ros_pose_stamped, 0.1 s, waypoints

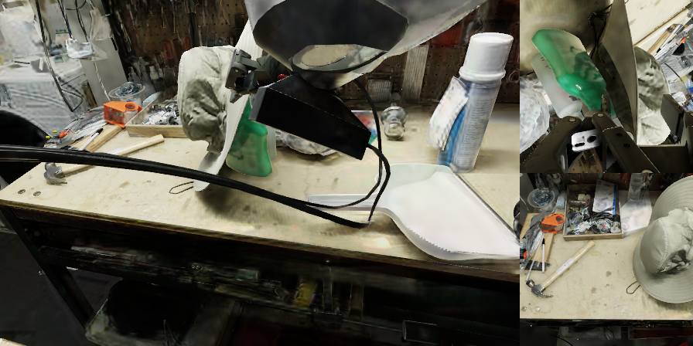R 435 -444 229, 46 68 -57, -43 73 53, 52. Camera -21 -613 430, 77 28 -57, 28 -95 -9
pose: {position: {x: 0.4349, y: -0.4439, z: 0.2293}, orientation: {x: -0.122, y: 0.877, z: 0.344, w: 0.312}}
gripper: {position: 0.0519}

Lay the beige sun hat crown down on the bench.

pose: {position: {x: 0.4574, y: -0.4220, z: 0.2223}, orientation: {x: -0.131, y: 0.868, z: 0.353, w: 0.324}}
gripper: {position: 0.0515}
